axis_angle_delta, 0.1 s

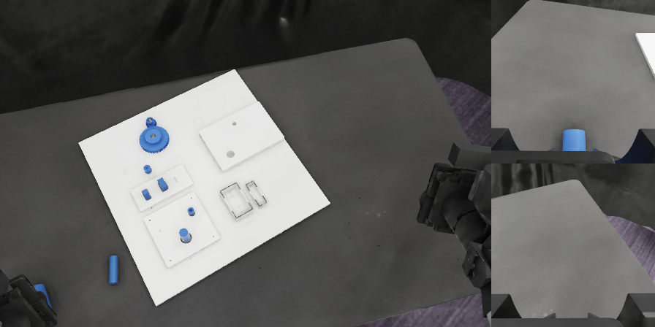R 286 -377 130, 69 -33 -65, -43 -90 1, 37. L 329 320 58, 77 16 -62, 21 -98 0, 44. Camera 159 -2 780, 40 -13 -91, -29 -96 1

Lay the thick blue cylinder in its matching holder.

right position: 0.0 0.0 0.0; gripper: 3.8
left position: 0.7 0.3 -1.6; rotation: -0.51 0.62 -0.59 0.5; gripper: 4.5
